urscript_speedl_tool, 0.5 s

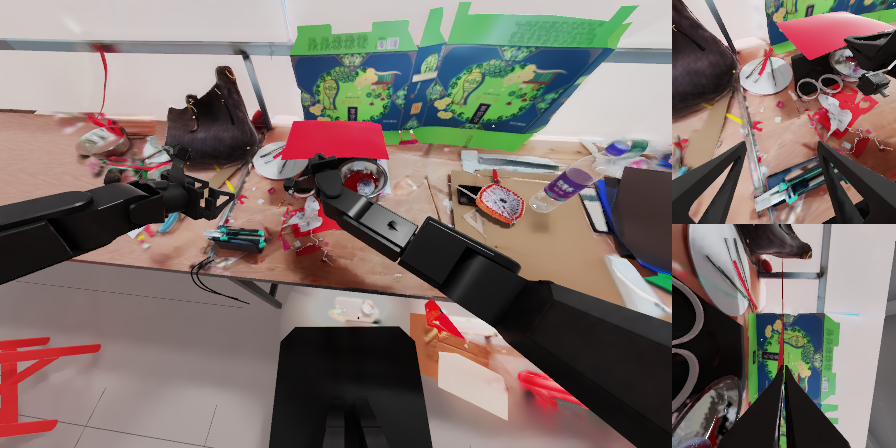R -56 411 454, -25 9 96, -3 -100 9, 1. L -290 391 322, 34 64 69, 89 1 -45, 79. Base. Camera 566, -2 86 50, 100 2 0

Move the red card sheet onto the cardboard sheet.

speedl(in_tool([0.002, 0.010, -0.004, -0.02, 0.01, 0.01]), a=5) # right
rq_move(255) # right
speedl(in_tool([0.000, 0.000, 0.000, 0.00, 0.00, 0.00]), a=5) # left
rq_move(50) # left
set_base([0.000, 0.000, 0.000])
